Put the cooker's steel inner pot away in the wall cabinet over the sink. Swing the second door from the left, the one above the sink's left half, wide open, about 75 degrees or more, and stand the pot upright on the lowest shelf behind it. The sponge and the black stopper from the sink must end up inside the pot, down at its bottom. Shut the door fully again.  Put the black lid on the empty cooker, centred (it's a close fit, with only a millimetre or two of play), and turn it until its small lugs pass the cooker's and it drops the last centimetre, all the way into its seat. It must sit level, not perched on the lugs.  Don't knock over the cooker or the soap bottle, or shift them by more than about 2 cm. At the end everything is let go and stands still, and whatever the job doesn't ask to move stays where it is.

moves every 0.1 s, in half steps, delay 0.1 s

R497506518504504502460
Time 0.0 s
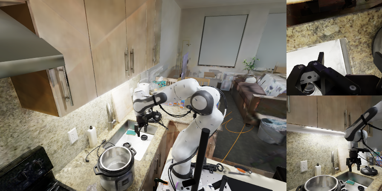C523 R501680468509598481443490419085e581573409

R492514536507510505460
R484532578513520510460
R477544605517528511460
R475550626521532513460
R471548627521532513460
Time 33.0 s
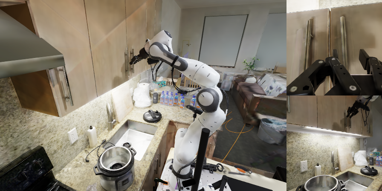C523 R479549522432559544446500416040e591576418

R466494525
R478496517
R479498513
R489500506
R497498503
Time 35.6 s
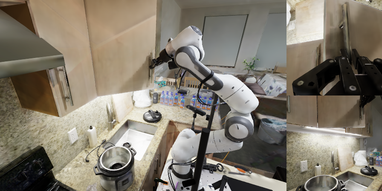C523 R517548472445562557428500430013e614597384

R521500372498510499490
R513500371498510499490
R500500370498510499490
R492500369498510499490
R481500370498510499490
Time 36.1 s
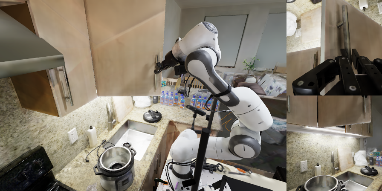C523 R520548442451563561422500437012e614604372

R472500371498510499490
R462500378498510499490
R455500381496510498490
R462500415497506497490
R471500445499504497490
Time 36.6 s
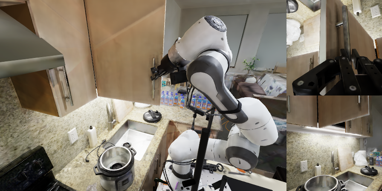C523 R513548411458564565416500446012e606605363

R486500481
R492498492
R496500498
R496500498
R496498498
R496498498
R496498498
R496498498
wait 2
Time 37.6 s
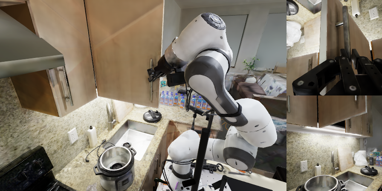C523 R510548407460564565415501447012e603603362

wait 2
R497498501499500502515
R497498501499500502515
R505498487500500500515
R522506473499502497506
R531502452
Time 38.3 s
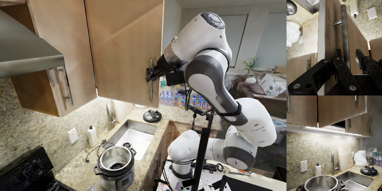C523 R511548404459564565416500446027e603603362

R533504447
R545498469492496492500
R558494492486492487500
R580482532472484479500
R591476551466480473500
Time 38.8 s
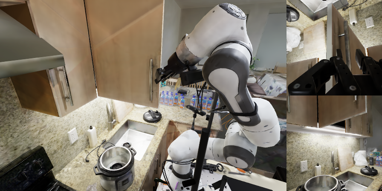C523 R521547399460571558418501442027e602601365

R595474564462478471500
R587476561464480472500
R562496565471482481529
R536508574474484489529
R495536589478486500526
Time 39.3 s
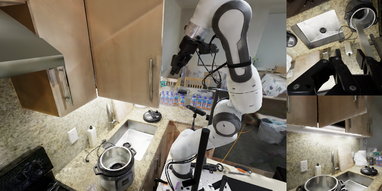C523 R539543416470592527430498428035e598584386

R470552596482488507517
R451564601484490513508
R454566600486492513500
R453562602486490513500
R450564603486490513500
